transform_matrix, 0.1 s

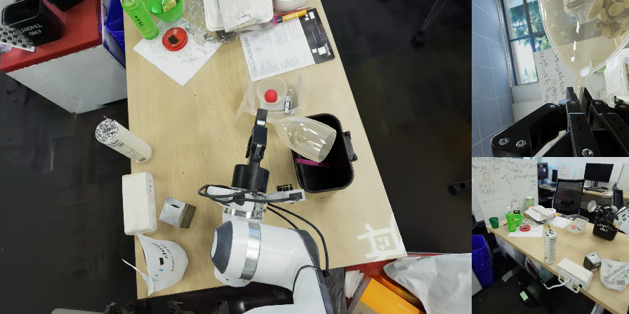R 651 -235 259, 98 -18 13, 16 22 -96, 9. Camera 386 -284 825, 29 17 -94, 3 -99 -17
matrix: -0.142 0.164 0.976 0.651 -0.960 0.220 -0.176 -0.235 -0.243 -0.962 0.126 0.259; gripper: 0.009

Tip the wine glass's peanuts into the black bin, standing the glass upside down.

matrix: -0.054 0.271 0.961 0.635 -0.875 0.451 -0.177 -0.245 -0.482 -0.850 0.212 0.298; gripper: 0.000
